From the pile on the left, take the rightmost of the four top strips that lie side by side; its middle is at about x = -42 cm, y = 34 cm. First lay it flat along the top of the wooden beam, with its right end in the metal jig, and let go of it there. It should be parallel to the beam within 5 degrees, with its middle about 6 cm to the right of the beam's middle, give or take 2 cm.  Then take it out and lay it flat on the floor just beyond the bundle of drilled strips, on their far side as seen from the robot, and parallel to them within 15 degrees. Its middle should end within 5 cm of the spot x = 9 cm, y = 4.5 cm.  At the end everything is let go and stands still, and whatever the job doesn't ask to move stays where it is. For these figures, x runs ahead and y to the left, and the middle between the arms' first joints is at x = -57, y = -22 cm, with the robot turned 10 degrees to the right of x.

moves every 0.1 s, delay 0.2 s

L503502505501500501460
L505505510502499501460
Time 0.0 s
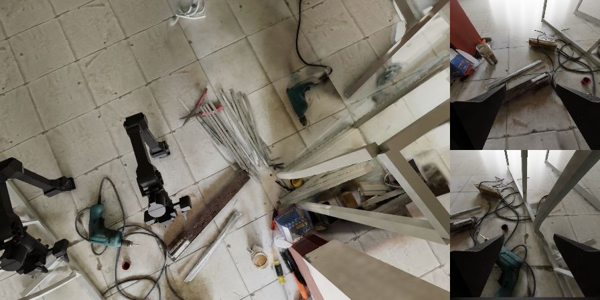C582 R332767167533567434410502456086 L449765213530566431407503463086

L512511523506498503460
L516514532508498504469
L523520545511497506490
L526523552512497507500
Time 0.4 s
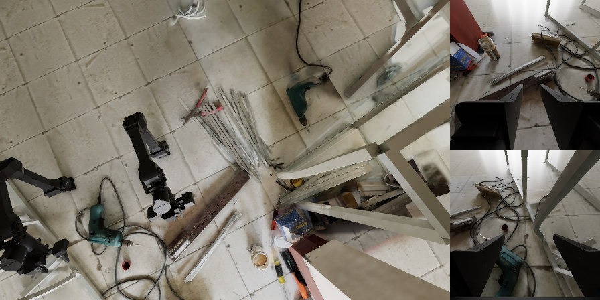C582 R332767167533567434410502456086 L453768220530570435408502460025

L529525557513496508500
L530525558514496508500
L530526558514496508500
L530525558514497508500
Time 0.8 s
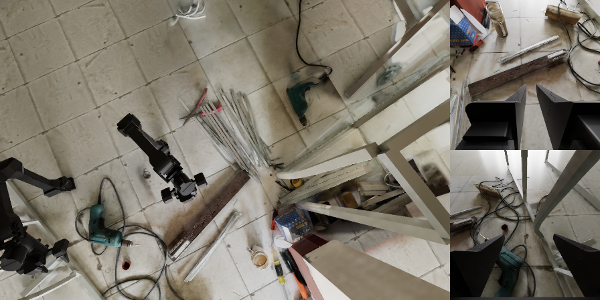C582 R332767167533567434410502456086 L463776241524583449410499456017

L530525558513497507500
L529526558514496507500
L530525558514496507500
L530525558514496508500
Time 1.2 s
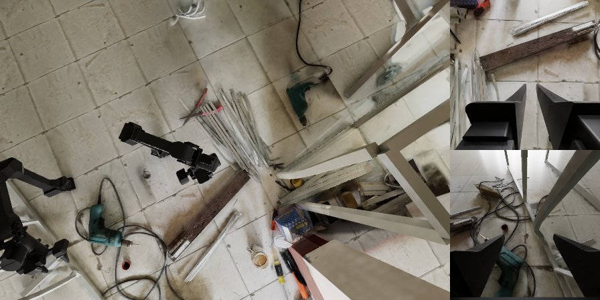C582 R332767167533567434410502456086 L474786265515593466413497451017

L530525558514496508500
L530525557514497508500
L528528553513497507500
L525532548511497506500
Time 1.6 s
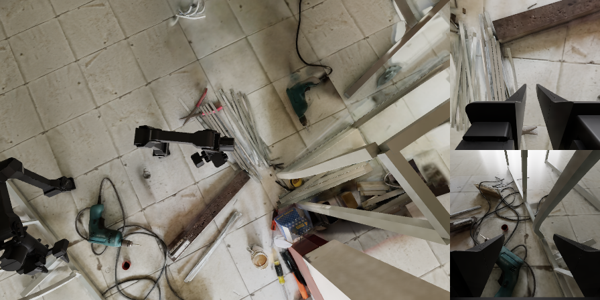C582 R332767167533567434410502456086 L485796289505599485416496446017

L518536535508497504500
L513538525506498503500
L507538513504500502500
L503536507
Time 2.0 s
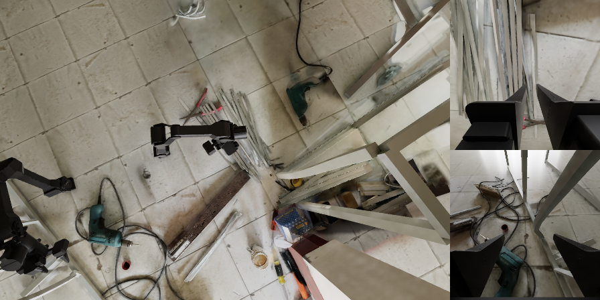C582 R332767167533567434410502456086 L493810306498600498418497442017

L501527502
L500519501
L501508500
L499503500
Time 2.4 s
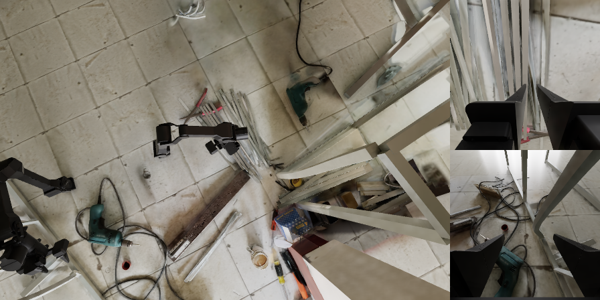C582 R332767167533567434410502456086 L494822308496600500418497443017

hold
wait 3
L503503501
L504506502
L505509503
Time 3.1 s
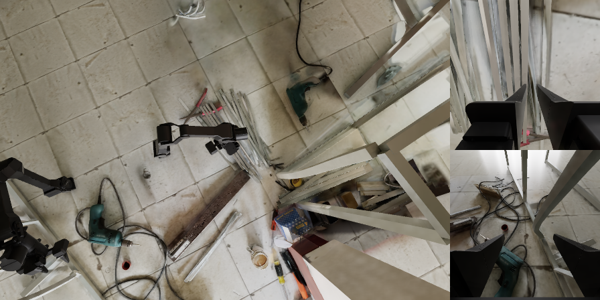C582 R332767167533567434410502456086 L494824308496600500418497443017

L505511503
L503511503
L501509501
L500506500
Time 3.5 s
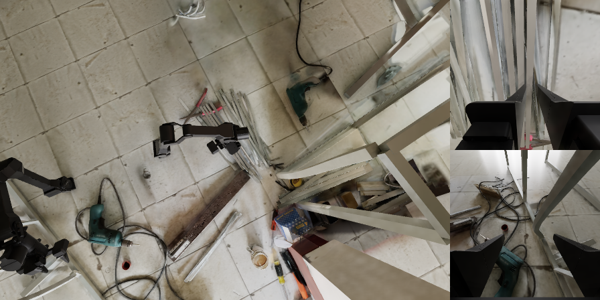C582 R332767167533567434410502456086 L496828309496600500418497443017

L500506500
L499504500
L499502500
L499502500
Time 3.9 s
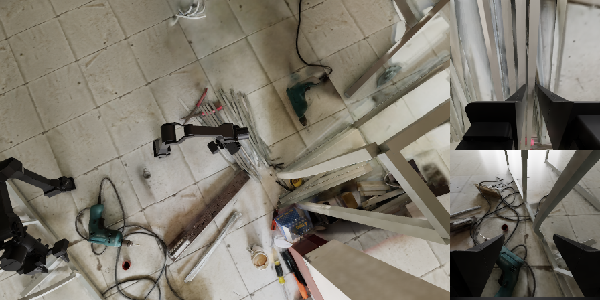C582 R332767167533567434410502456086 L496830310497600501418498443017

L499502500
hold
hold
L498502499
L499502500
L499502500
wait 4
L499501500500499501484
L499501500500499501484
L499501500500500500492
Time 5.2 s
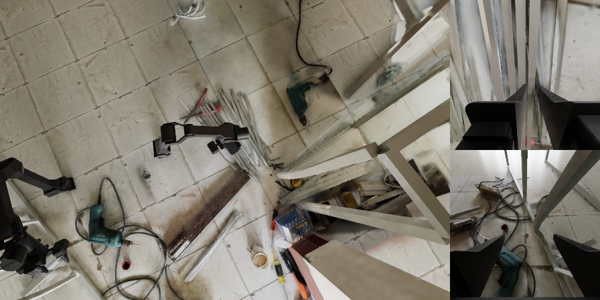C582 R332767167533567434410502456086 L497830310497600501418498443013

L499501500500500500492
L499502500500500501492
L499497500
L499493500
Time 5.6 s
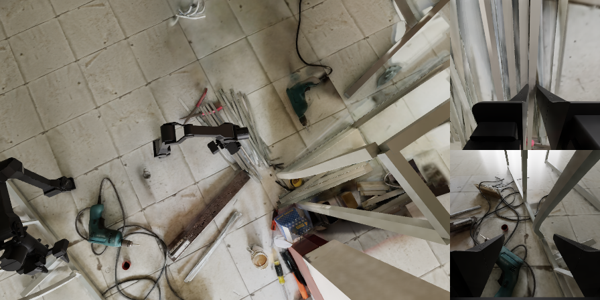C582 R332767167533567434410502456086 L497830310497600501418498442009

L499485500
L501477499
L501480500
L501486500
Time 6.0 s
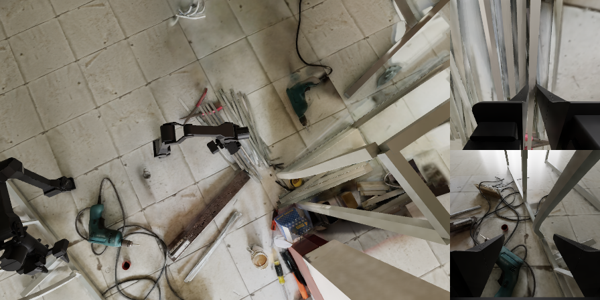C582 R332767167533567434410502456086 L496827310496600500418497442009

L501493500
L501496500
hold
hold
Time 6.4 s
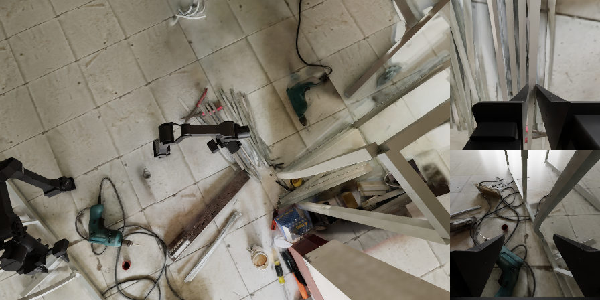C582 R332767167533567434410502456086 L496822310496600500418497442009

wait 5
L499497495500501500492
L497495491500503500492
L493490478500508500492
L490486468500511500492
L486484456500515500492
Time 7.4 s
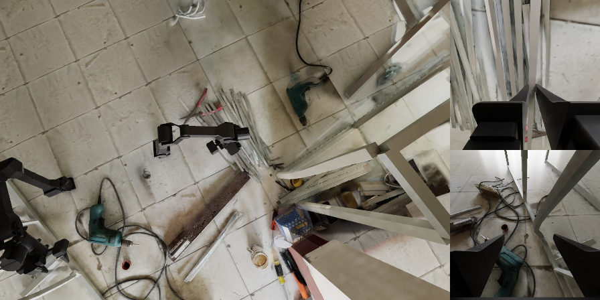C582 R332767167533567434410502456086 L496820307496600501416497445009

L483483450500517500492
L481485445500519500492
L482487443500520500492
L481492441500521500492
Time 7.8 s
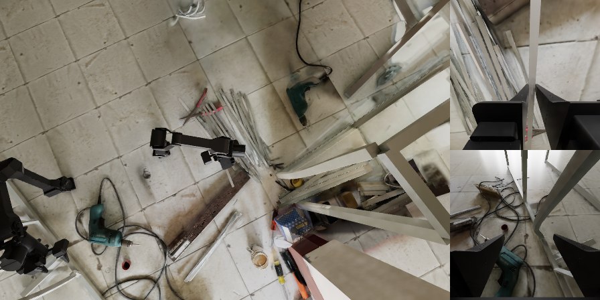C582 R332767167533567434410502456086 L491814289497600501407497464009

L481496440500521500492
L480499440500521500492
L480500440500522500492
L480501439500522500492
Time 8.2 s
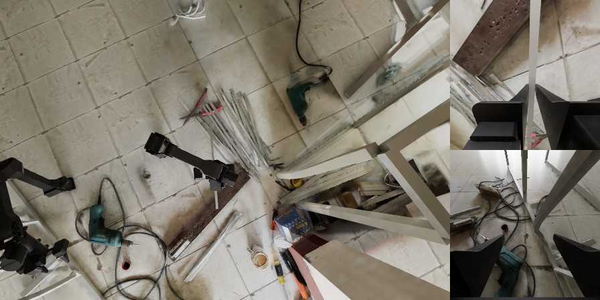C582 R332767167533567434410502456086 L484811265497600502400497493009

L480501439500522500492
L480501439500522500492
L481501439500522500492
L481501439500522500492
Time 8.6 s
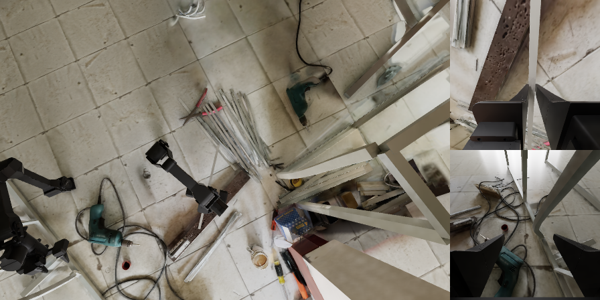C582 R332767167533567434410502456086 L477811241498600503403497524009

L480501439500522500492
L480504441500520500492
L481506443500519500492
L486515455500514500492
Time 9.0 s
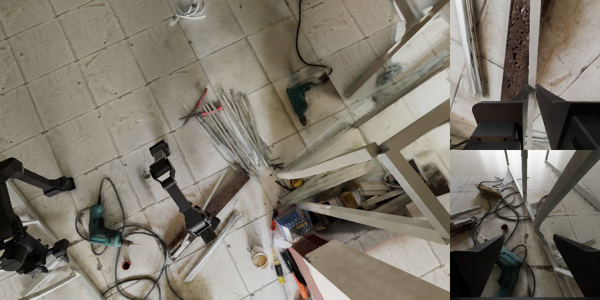C582 R332767167533567434410502456086 L470812216499600504414497552009

L489522467500508500492
L494521482500503500492
L497515490
L499507496
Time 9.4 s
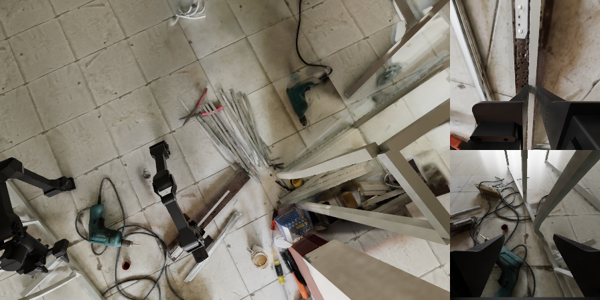C582 R332767167533567434410502456086 L465819200499600504425496566009

L500503498
hold
hold
hold
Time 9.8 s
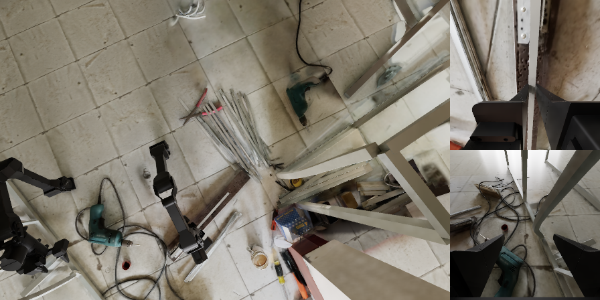C582 R332767167533567434410502456086 L465822198499600504425497566009

L499504502
L499507504
L500507504
L501506503
L501506501
L500505500
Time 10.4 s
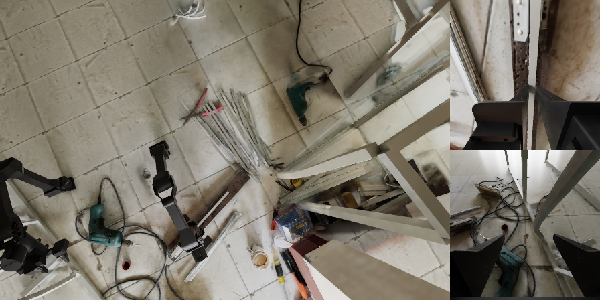C582 R332767167533567434410502456086 L464824199499600504425496566009

L500502500
hold
hold
hold
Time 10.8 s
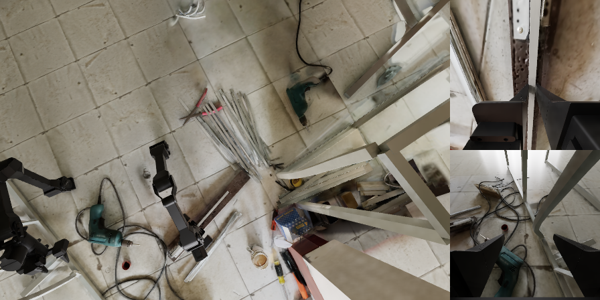C582 R332767167533567434410502456086 L464825200499600504424497565009

L500501500500500500515
L499501500501500500515
L500501500500500500515
hold
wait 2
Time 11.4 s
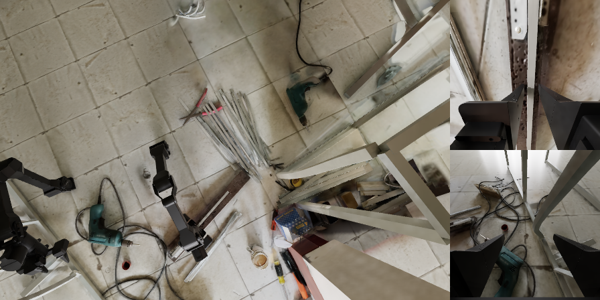C582 R332767167533567434410502456086 L464826200499600504425497566024

L500495500
L500490500
L509489509
L517490518
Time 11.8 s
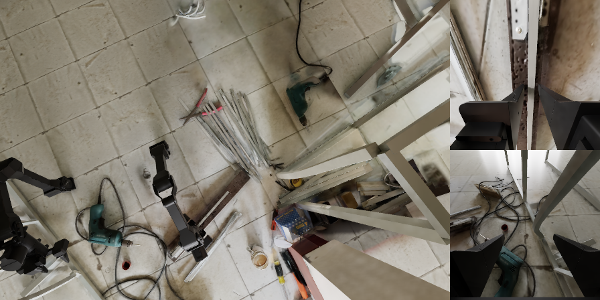C582 R332767167533567434410502456086 L464825199499600504425497566024

L524494524
L525497526
L524499526
L523500525
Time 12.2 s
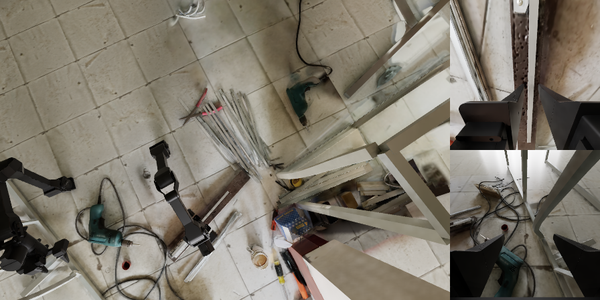C582 R332767167533567434410502456086 L471822207499600504424496565024

L517499518
L510499512
L504499505
L501499501
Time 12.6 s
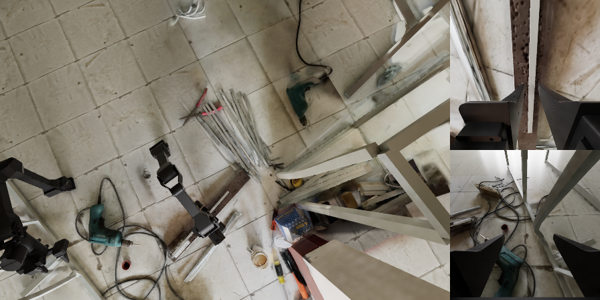C582 R332767167533567434410502456086 L479822216498600504424496565024

hold
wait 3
L500504500
L499509500
L499510501
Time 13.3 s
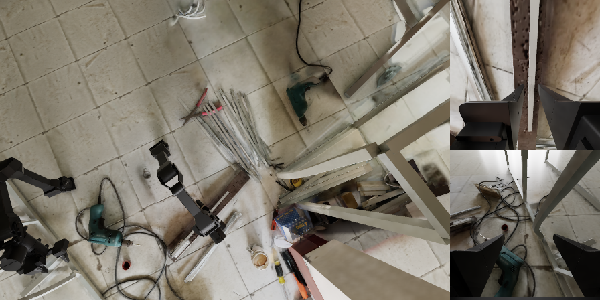C582 R332767167533567434410502456086 L480822216498600503424497565024

L500508501
L500504500
hold
hold
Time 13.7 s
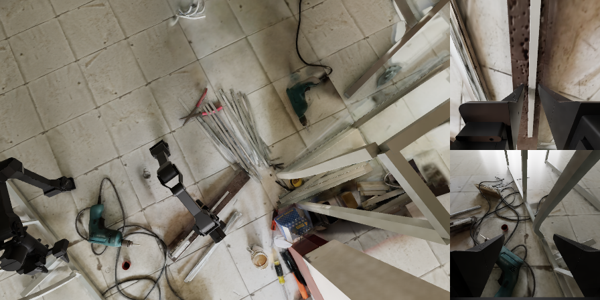C582 R332767167533567434410502456086 L479825216499600503424497565024

hold
L500499501500500500477
L500500501500500500477
L500500500500500500491
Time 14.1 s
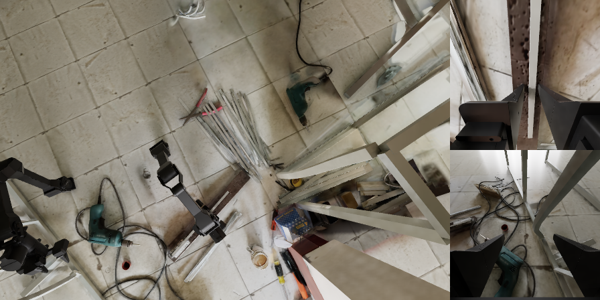C582 R332767167533567434410502456086 L479825216499600503424497565017

L500500500500500500492
L501500500500500500492
L500500500500500500492
L500497500
L500493500
L500486500
L500481499
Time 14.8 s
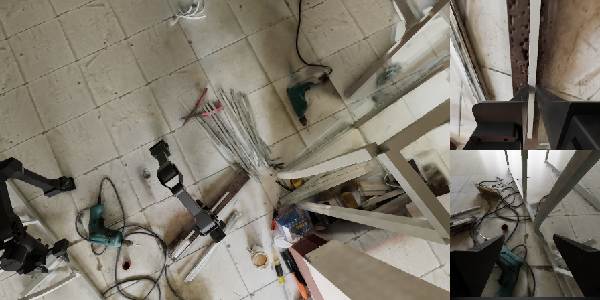C582 R332767167533567434410502456086 L479825216498600503425497566009

L500484499
L500489500
L501495500
L501497500
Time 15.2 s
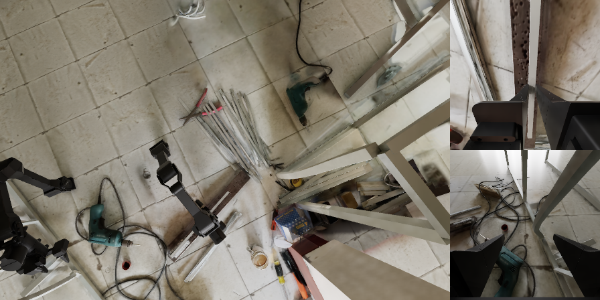C582 R332767167533567434410502456086 L479819216498600503425496566009

hold
hold
hold
hold
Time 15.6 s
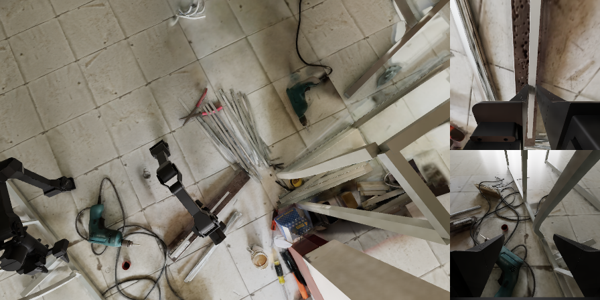C582 R332767167533567434410502456086 L480818216499600503425497566009

L503500495499500499492
L506501490498500497492
L514500478494499493492
L521500468491498490492
L527500460489498487492
L529500456488498486492
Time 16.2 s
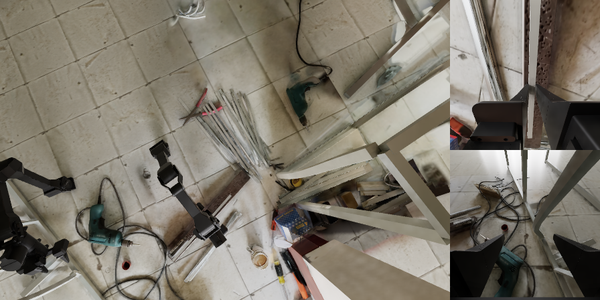C582 R332767167533567434410502456086 L483818210505600498424505565009

L530499454487497485492
L530499454487497485492
L526505459490498488492
L523511464493499491492
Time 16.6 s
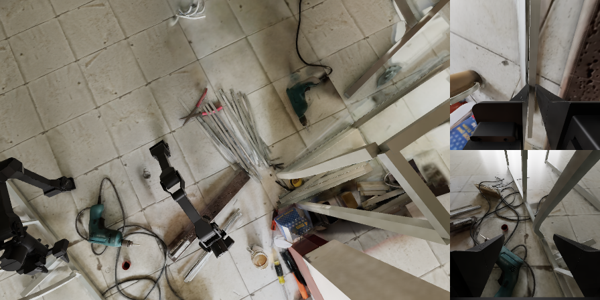C582 R332767167533567434410502456086 L495819193525595483426530560009

L517517474496499495492
L513521481
L507518488
L504514494
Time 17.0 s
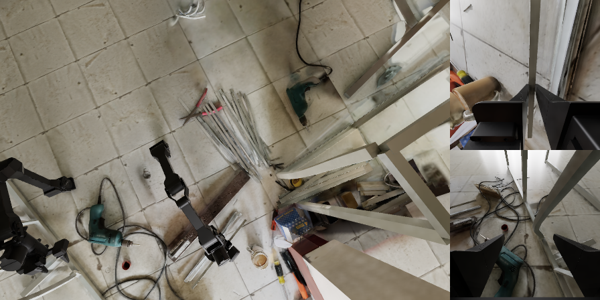C582 R332767167533567434410502456086 L504825181535590475429543556009

L501510497
L501508499
L500504500
hold
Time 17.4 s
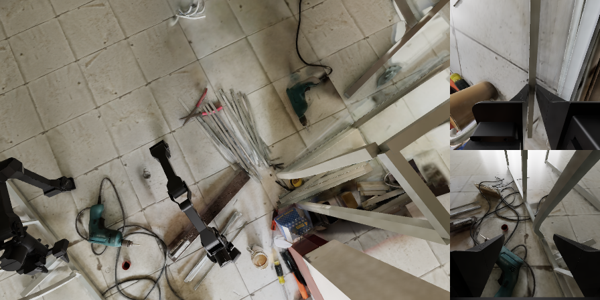C582 R332767167533567434410502456086 L505831178535590475429543556009

hold
hold
L500500500500500500515
L500500500500500500515
L500499500500500500514
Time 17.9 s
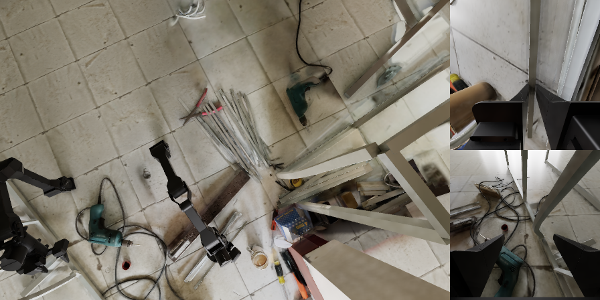C582 R332767167533567434410502456086 L505832179535590475429543556009

hold
hold
hold
hold
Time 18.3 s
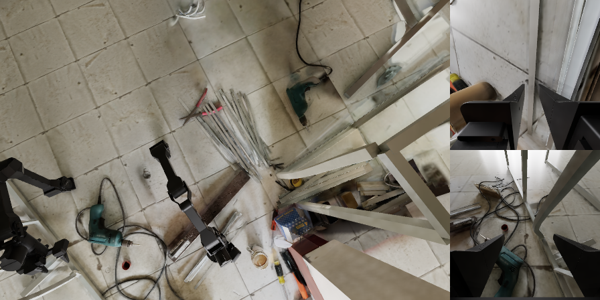C582 R332767167533567434410502456086 L505831179535590475429543556022

hold
L498497501
L497492503
L494485505
L491479507
L489470509
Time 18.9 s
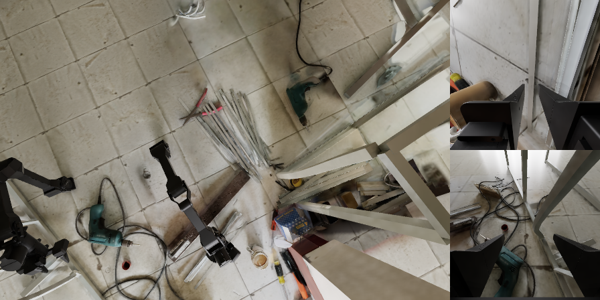C582 R332767167533567434410502456086 L504829179535590475429543556022

L488464510
L488463511
L488466510
L492476507
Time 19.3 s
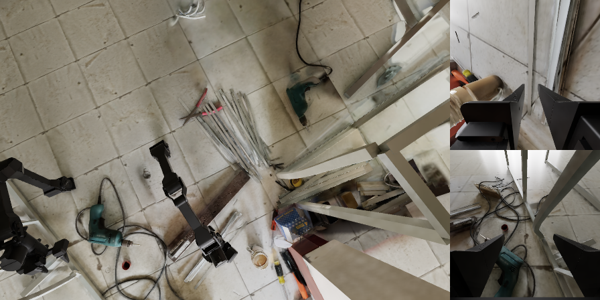C582 R332767167533567434410502456086 L500817182535590475429543556022

L495485504
L498493502
hold
hold
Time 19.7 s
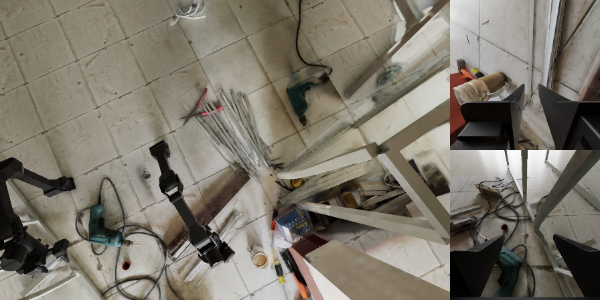C582 R332767167533567434410502456086 L497808184535590475429543556022

hold
hold
hold
hold
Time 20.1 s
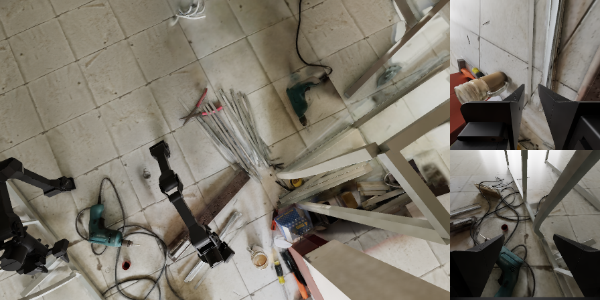C582 R332767167533567434410502456086 L497808184535590475429543556022

hold
hold
hold
hold
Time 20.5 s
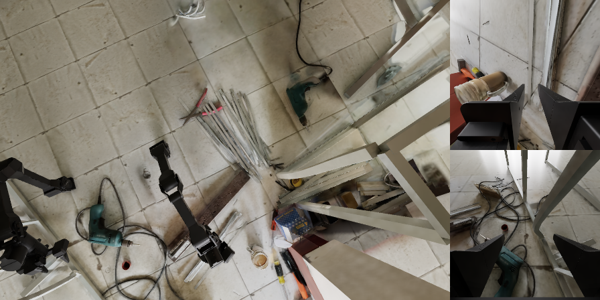C582 R332767167533567434410502456086 L497808184535590475429543556022

hold
hold
hold
hold
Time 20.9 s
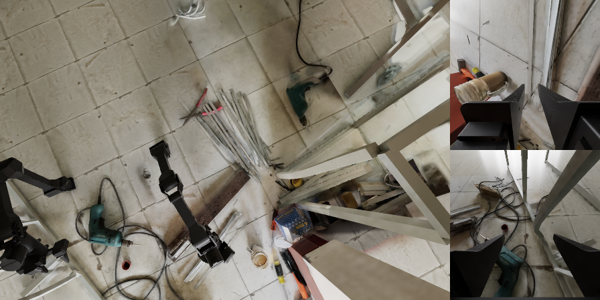C582 R332767167533567434410502456086 L497808184535590475429543556022

done
